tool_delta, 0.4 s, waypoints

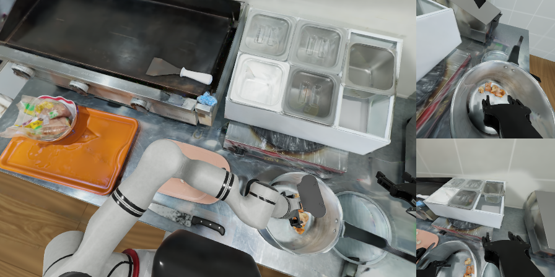R 487 591 119, 1 67 74, 100 0 -2, 62. L 280 755 43, 53 85 -1, 8 -6 -100, 58. Camera 901, 0 93 36, 100 0 0

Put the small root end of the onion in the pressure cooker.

R500500500500500500501 L510486411496494517504
